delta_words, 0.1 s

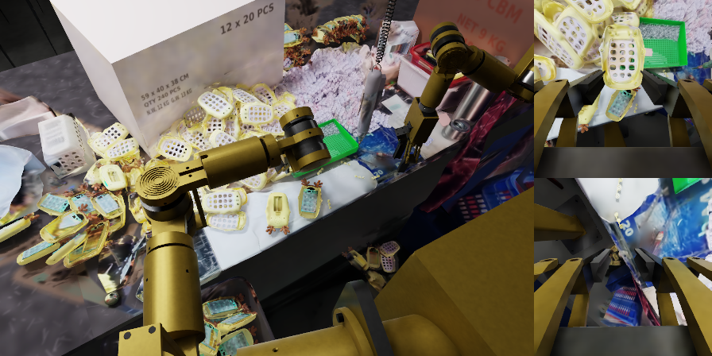R 410 857 673, -1 100 -1, -3 1 100, 40. L 87 802 619, 9 90 42, 91 -25 34, 56. Camera 927, 0 81 58, 100 0 0

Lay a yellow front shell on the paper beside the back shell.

R right 0 open 1 L right 40 down 14 near 10 tipaway 3 cw 8 tipleft 3 close 11
